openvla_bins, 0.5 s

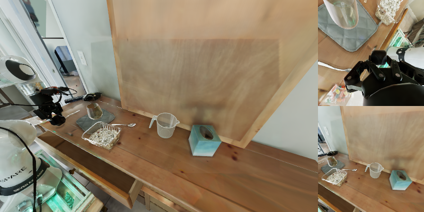R -598 85 590, 28 90 33, 20 28 -94, 57. Camera 536, 5 -82 -57

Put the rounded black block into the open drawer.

88 143 124 113 63 97 49
